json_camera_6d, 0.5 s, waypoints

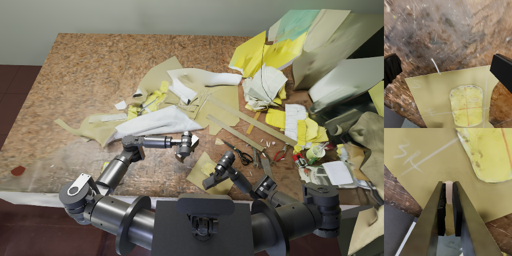R 142 359 1372, -1 48 88, 88 -41 23, 7. L -29 183 1408, 0 48 88, 67 -65 36, 96. Camera 1419, 0 -48 -88
{"right": {"position": [0.142, 0.359, 1.372], "rotation": [-0.466, -0.779, 0.420, 0.885, -0.406, 0.229], "gripper": 0.007}, "left": {"position": [-0.029, 0.183, 1.408], "rotation": [-0.743, -0.588, 0.320, 0.669, -0.650, 0.360], "gripper": 0.096}}

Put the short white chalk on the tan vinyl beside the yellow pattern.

{"right": {"position": [0.141, 0.371, 1.394], "rotation": [-0.465, -0.779, 0.420, 0.885, -0.405, 0.229], "gripper": 0.000}, "left": {"position": [-0.028, 0.183, 1.408], "rotation": [-0.744, -0.586, 0.320, 0.668, -0.651, 0.361], "gripper": 0.096}}
